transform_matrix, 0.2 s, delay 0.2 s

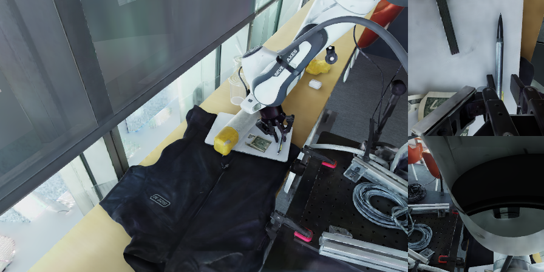R 466 -203 39, -42 -9 -90, -88 -22 43, 25. Camera 298 551 747, 40 -60 -69, -83 -55 0
matrix: 0.233 -0.878 -0.417 0.466 -0.972 -0.217 -0.087 -0.203 -0.014 0.426 -0.905 0.039; gripper: 0.025

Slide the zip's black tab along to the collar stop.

matrix: 0.253 -0.870 -0.423 0.465 -0.967 -0.229 -0.109 -0.209 -0.002 0.437 -0.900 0.040; gripper: 0.024
